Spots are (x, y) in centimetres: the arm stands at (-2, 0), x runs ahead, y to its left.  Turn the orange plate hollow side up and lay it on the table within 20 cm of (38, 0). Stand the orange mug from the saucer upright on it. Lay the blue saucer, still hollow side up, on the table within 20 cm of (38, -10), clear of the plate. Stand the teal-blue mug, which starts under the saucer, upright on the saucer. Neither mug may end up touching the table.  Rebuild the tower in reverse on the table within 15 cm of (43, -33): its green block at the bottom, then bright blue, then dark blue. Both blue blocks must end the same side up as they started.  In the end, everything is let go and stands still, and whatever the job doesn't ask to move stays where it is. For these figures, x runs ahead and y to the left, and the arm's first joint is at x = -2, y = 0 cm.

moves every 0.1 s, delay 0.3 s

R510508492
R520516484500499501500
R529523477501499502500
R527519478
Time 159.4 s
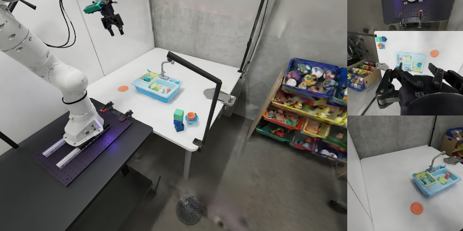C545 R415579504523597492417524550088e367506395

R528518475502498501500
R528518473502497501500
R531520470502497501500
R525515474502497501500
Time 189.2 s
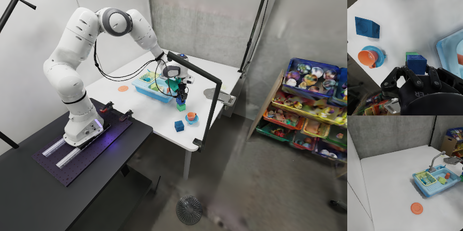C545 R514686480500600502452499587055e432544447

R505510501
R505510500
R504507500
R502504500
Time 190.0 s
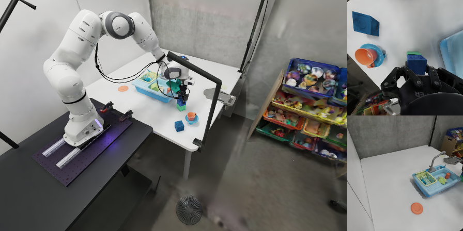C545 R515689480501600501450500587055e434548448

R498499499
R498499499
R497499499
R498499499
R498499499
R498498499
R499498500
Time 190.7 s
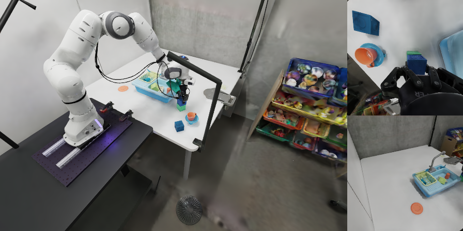C545 R516689480501600501450500587055e434548448

R499498500
R499498500
R499498500
R499498500
R499498500
R499498500500501500533
R499498500500501500533
R499499500500501500533
R499500499500500500525
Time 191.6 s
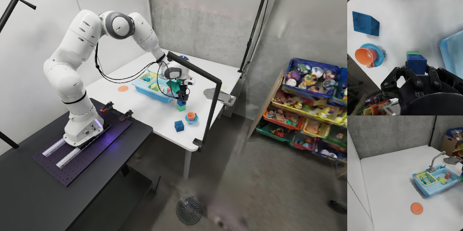C545 R515689480500600501450500587055e434548448

R498501499499500500517
R498501499499500500508
R499501499
hold
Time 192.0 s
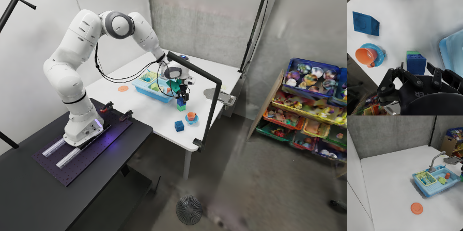C545 R515688481500600501451499587084e433547448

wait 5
R500489500
R500477500
R497467484500501500500
R494460467500503500500
R491468453500504500500
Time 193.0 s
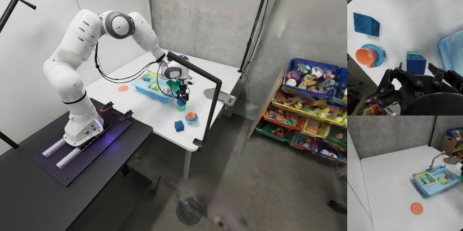C545 R515688481500600500451500587087e433546447

R488479446500504500500
R487489447
R489496448501501500500
R492499449501500499500
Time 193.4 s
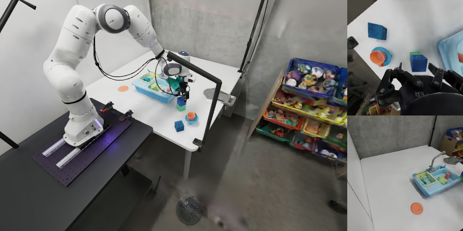C545 R515680473500600500454500589087e431540444

R494500451502500498500
R495500451502501498500
R495499452502501497500
R496498455502501497500
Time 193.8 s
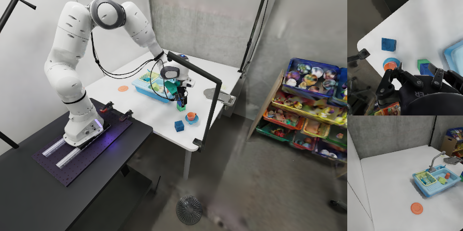C545 R511679458498600499458500591087e430534438

R498497468502500497500
R499496473503500497500
R501496477503499497500
R502497479503499497500
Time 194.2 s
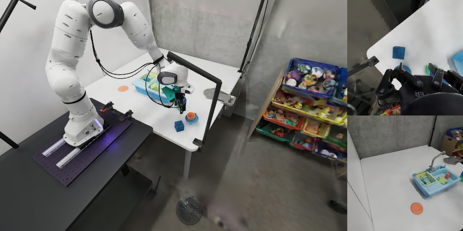C545 R508680444498600498461501592087e430532433

R503497481503500498500
R503497484503500498500
R504497487503499497500
R505497489502499497500
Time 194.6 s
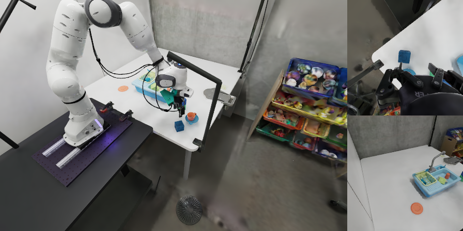C545 R506680436498600498461501592087e431530430

R505497490502499497500
R505497490502499497500
R505497489502499497500
R506496491503499497500
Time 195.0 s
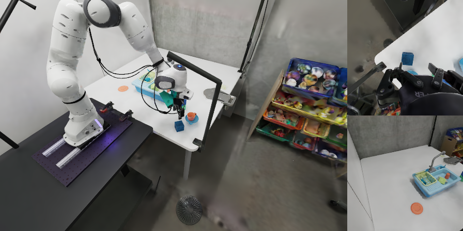C545 R506681433497600498462501593087e431530428

R507496494503499497500
R507496496503499497500
R507496498502499497500
R507496499502499497500
